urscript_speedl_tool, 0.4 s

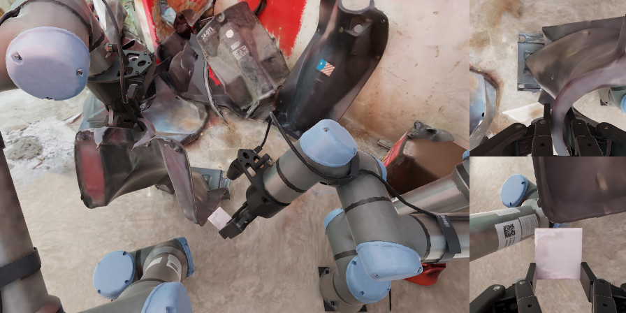R 6 571 202, -51 85 -14, 50 42 75, 49. L -208 451 397, 14 99 6, -11 8 -99, 16. Camera 980, 2 82 57, 100 -3 0

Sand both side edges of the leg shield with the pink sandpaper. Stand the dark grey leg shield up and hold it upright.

speedl(in_tool([0.016, -0.014, 0.009, 0.32, 0.00, 0.58]), a=5) # right
rq_move(144) # right
speedl(in_tool([0.000, 0.000, 0.000, 0.00, 0.00, 0.00]), a=5) # left
rq_move(254) # left
